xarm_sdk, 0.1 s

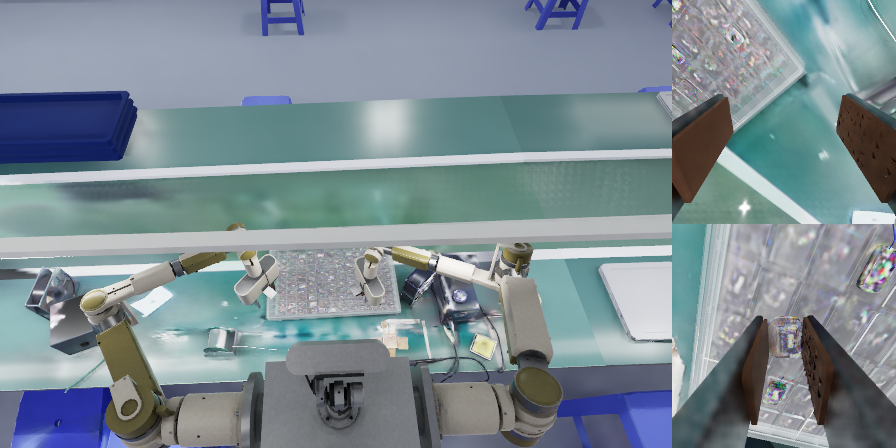R 441 -120 41, -1 0 -100, 93 36 -1, 20. L 410 229 151, 0 0 -100, -77 64 0, 66. Camera -106 8 1372, 54 -2 -84, -4 -100 0
right.set_servo_cartesian([441.3, -120.4, 41.5, -179.7, 0.1, 111.1])
right.set_gripper_position(199)
left.set_servo_cartesian([409.8, 228.5, 151.2, -179.9, 0.0, -129.7])
left.set_gripper_position(667)

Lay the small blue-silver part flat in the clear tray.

right.set_servo_cartesian([439.5, -120.6, 37.4, -179.6, 0.1, 111.4])
right.set_gripper_position(175)
left.set_servo_cartesian([409.9, 228.6, 151.2, -179.9, 0.1, -129.8])
left.set_gripper_position(669)
